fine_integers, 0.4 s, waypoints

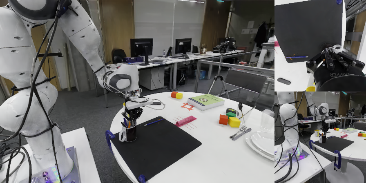R 410 33 116, -1 -7 -100, -100 5 0, 7. Camera 129 -579 578, 42 83 -36, 88 -47 -3
40955,3265,11561,21259,-22432,699,665

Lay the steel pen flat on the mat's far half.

40502,-1068,24286,21215,-22504,702,31
